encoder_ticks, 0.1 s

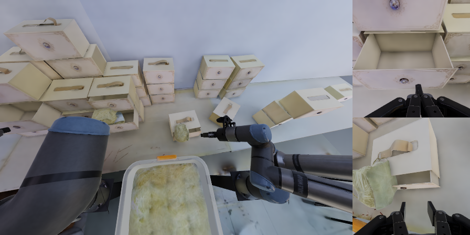R joints -27 -66 -150 -20 89 57, 299 -207 168, 28 48 -83, 15 -88 -46, 42. L joints 6 -55 -124 -90 46 89, 295 756 343, 70 8 -71, 10 -99 0, 0. Camera 89 17 785, 49 -6 -87, -5 -100 4
1736,1297,342,1815,3056,2698,42,2113,1425,636,1019,2567,3064,0

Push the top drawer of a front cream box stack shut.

1736,1297,342,1815,3056,2698,42,2120,1408,630,1038,2558,3068,0
